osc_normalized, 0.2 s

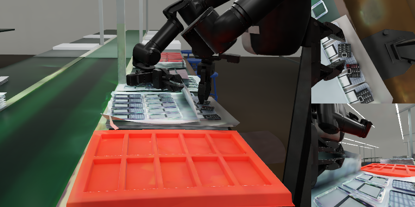R 300 -52 127, -55 84 2, -3 0 -100, 11. L 194 -151 34, 1 0 -100, 39 92 0, 63. Camera 393 1088 397, 0 -96 -29, -100 -1 1

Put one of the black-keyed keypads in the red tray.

[0.000, 0.000, 0.000, 0.000, 0.000, 0.000, 1.00, 0.002, -0.005, 0.005, 0.001, 0.010, 0.003, 0.23]
